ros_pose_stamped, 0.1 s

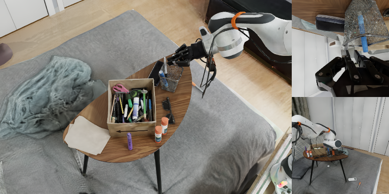R 685 8 139, 64 59 -49, -65 76 6, 20. Camera 176 764 1054, 40 -46 -79, -75 -66 0
pose: {position: {x: 0.6855, y: 0.0084, z: 0.1390}, orientation: {x: -0.284, y: 0.816, z: 0.198, w: 0.463}}
gripper: {position: 0.0201}

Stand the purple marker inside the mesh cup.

pose: {position: {x: 0.6523, y: 0.0352, z: 0.1650}, orientation: {x: -0.298, y: 0.829, z: 0.195, w: 0.431}}
gripper: {position: 0.0382}
